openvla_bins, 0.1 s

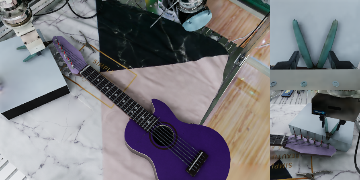R -357 -154 822, -3 45 89, -55 -75 36, 53. Camera 758, 6 -47 -88

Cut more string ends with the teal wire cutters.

129 129 128 128 128 128 122
